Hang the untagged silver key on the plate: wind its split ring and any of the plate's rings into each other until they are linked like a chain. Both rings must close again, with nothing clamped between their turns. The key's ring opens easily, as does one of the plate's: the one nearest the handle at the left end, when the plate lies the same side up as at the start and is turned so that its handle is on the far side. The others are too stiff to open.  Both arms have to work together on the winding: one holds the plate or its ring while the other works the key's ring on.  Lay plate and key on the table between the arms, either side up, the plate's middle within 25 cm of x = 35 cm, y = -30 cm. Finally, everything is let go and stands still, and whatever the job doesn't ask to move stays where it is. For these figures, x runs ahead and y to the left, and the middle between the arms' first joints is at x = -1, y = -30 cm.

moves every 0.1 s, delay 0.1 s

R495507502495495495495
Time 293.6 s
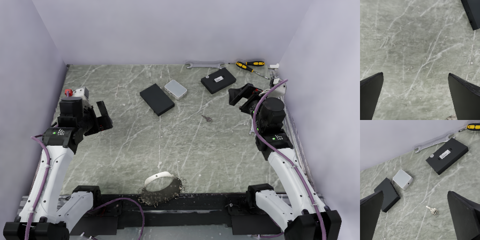C559 R569672383488514598588547504088 L436692359503568573595476518088

R491515504490491490495
R486520506486486486491
R483516506486483484494
R482514505486481483490
R482514503486481483494
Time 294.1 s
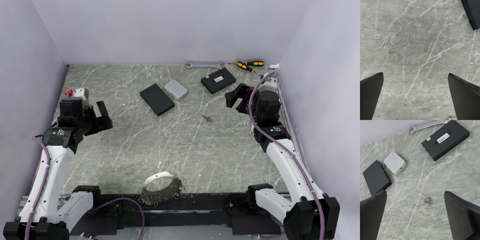C559 R566679385481528594592540506079 L436692359503568573595476518088

R482514503486480483491
R482518502486480483494
R481521501485479482491
R480522500485479482494
R481521501485479483491
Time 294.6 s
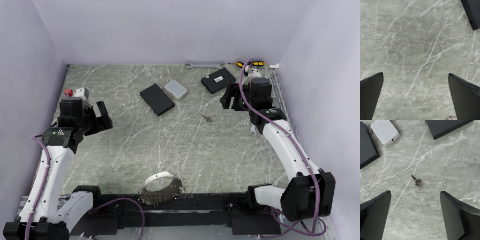C559 R561689387471554579595522520066 L436692359503568573595476518088

R482521501485480483494
R483523500484480483490
R483524500484480483494
R484525500484480483491
R485526500484481483494
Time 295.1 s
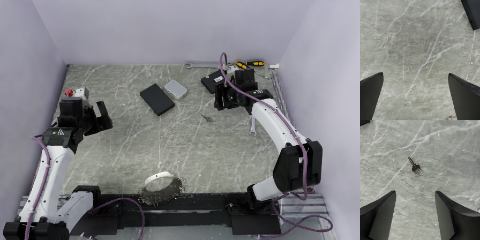C559 R554700390468574559592509538054 L436692359503568573595476518088

R486527499484481483490
R487528499484482483494
R489529499484482482491
R489529499484482482494
R490530499483482482491
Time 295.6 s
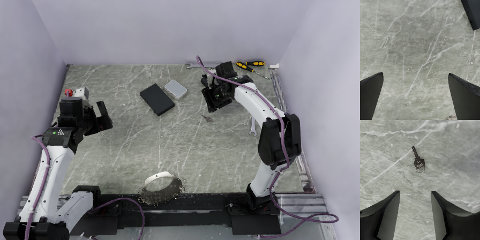C559 R548712392474590535583502556041 L436692359503568573595476518088

R491530498483482482494
R493529497483483483491
R495525495485484484494
R497520494486486486500
R500509493490490490500
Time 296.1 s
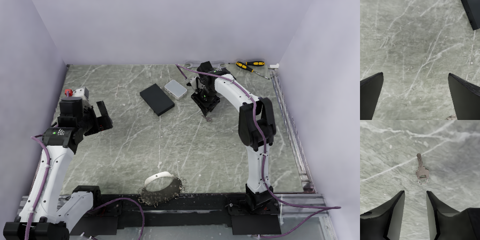C559 R543725394485598516571500570030 L436692359503568573595476518088

R500506493492492492494
R501504493493493492494
R499504495493494493500
R498507495493494493500
R499507494492494493500
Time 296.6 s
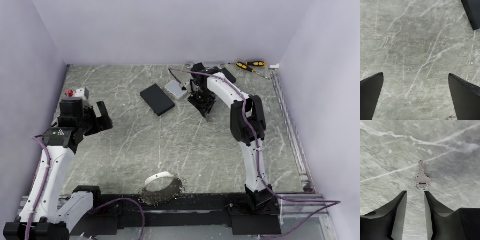C559 R541730395494600507564499577025 L436692359503568573595476518088

R500506494492494494500
R499504495493494494500
R500502493494495495500
R501500492495496496500
R501497492496498497500
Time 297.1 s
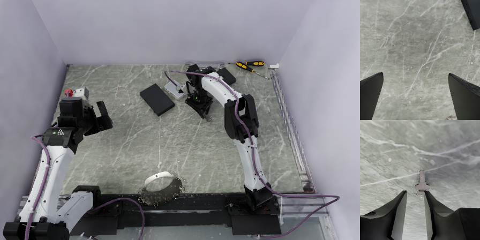C559 R540734396498600501560500580025 L436692359503568573595476518088

R501496494497498498500
R501496495497499498500
R501496494497499498500
R501497495497499498500
R501499495498499498500
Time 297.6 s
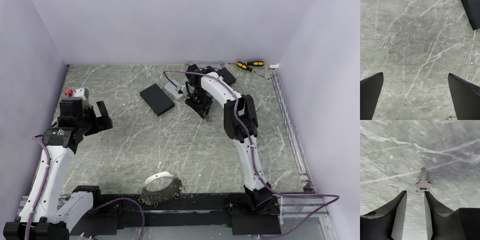C559 R541733395499600500560500580025 L436692359503568573595476518088

R500500496
R500501498
hold
hold
hold
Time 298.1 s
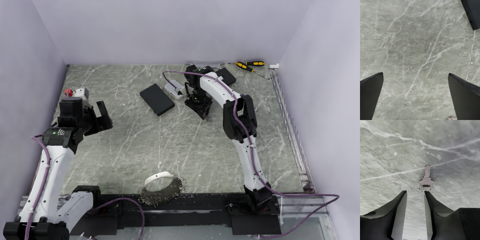C559 R541733394501600498559501581025 L436692359503568573595476518088

R502505508
R503509513500499501500
R504511518
R503508513
R505506509
R505505505
R504506504
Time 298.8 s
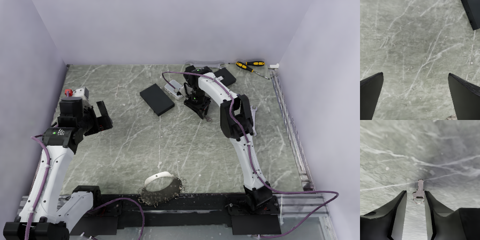C559 R540737397501600498557501582025 L436692359503568573595476518088

R504506504
R504508504
R504511503
R504513502
R504514502
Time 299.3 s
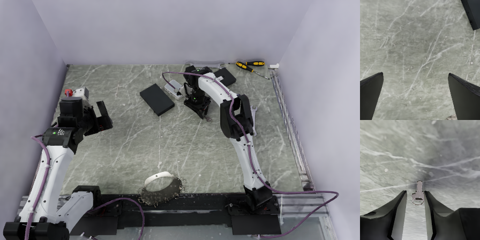C559 R540737397501600498556501583025 L436692359503568573595476518088

R504511503
R504509504
R504507504
R504507503
R504507502
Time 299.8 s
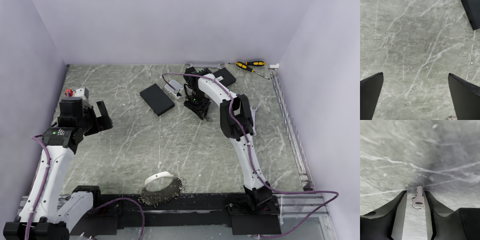C559 R540739397501600498556501583025 L436692359503568573595476518088

R504506502
R504505502
R502503502
R502503501
R503503500
R502503500
R502503500
R502503500
R502503500
R502503500
R502503500
R502503500
R502503500499501500490
R502503500499501500490
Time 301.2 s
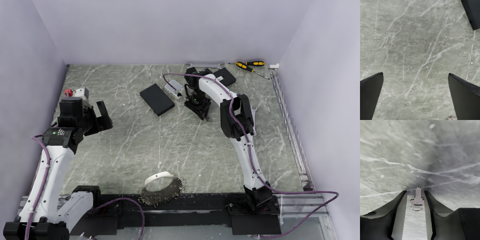C559 R541740398501600498557501582023 L436692359503568573595476518088

R502503499499501500492
R499503498
R499503497
R500503497
R500503497498500500494
R500503497498500500494
R499503497
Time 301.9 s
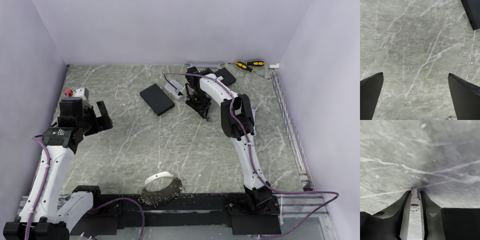C559 R541740399501600499558500582013 L436692359503568573595476518088

R498503495
R498503495
R498503495
R498503495
R498503495
R498503495
R498503495
R498503495
R498503495
R498503495
R498503495
R498503495
R498503495
R498503495
R498503495
R498503495
R498503495
R498503495
R498503495
R498503495
R498503495
R498502495498500500492
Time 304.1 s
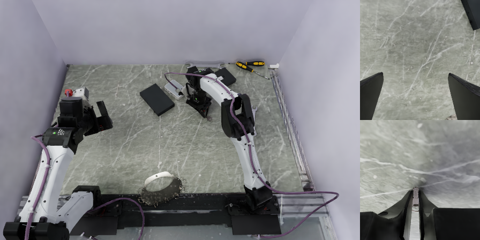C559 R542740399500600500558500582008 L436692359503568573595476518088

R498502495498500500492
R498502495498500500493
R497502495498500500494
R497502495498500500494
R497502495
R498502495
R498502495
R497502495
R497502495
R498502495
R497502495
R497502495
R498502495
R498502495
R498500495 L505496502504503499495
R498499495 L509492503507507497495
R498491495 L513488505511510496491
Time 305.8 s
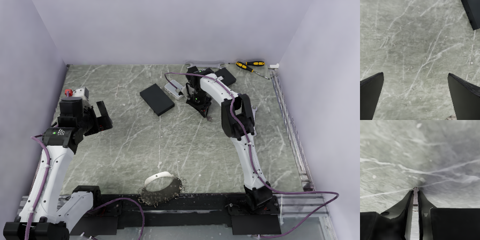C559 R542740399501600500558500582007 L436693359503569573595476518086

R498484495 L517483507514512495495
R493470493498502505494 L518481510515513495492
R489456493499503510494 L516481510515512495495
R485444496502505514494 L515482510514511496500
R481438496503508520494 L515482510515512496494
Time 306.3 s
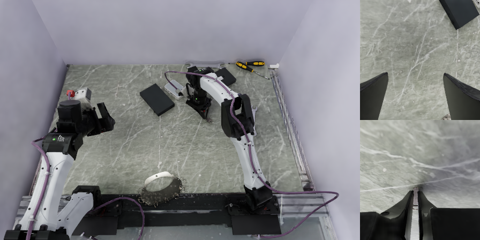C559 R540738396497600494558507581007 L441690359515560578595469505075

R480433497505510524494 L517480510516513496495
R477429497507512527494 L519479511517514495492
R476431495507513529494 L521478511518514495495
R474438495506513530494 L522477511519515495491
R471444496506512530494 L522477510519515495494
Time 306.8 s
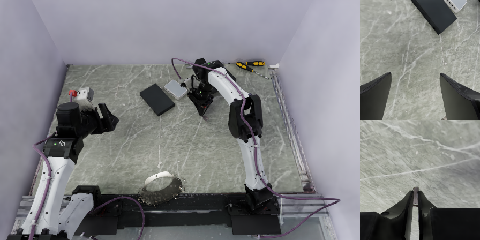C559 R535724391473596493564523574007 L446687361528549582592463490065

R471446499507512531494 L524476510520515495492
R470446500507512531494 L525475510520515495495
R470444501508512532494 L526475509520515495492
R469442503509512532494 L527475509520515495494
R469443503510512533494 L530475508520516494491
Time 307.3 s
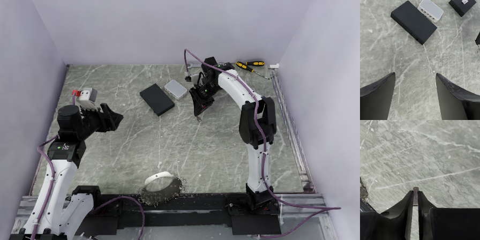C559 R528716386446584496565544562007 L452684364542534584588461473054

R469443503510512533494 L531476507520516494495
R469444504510512533494 L532476507520515493492
R469443506511512533494 L532477506519515493495
R470443507511512534494 L533477506519515493491
R470443507511512534494 L532477505519515493495
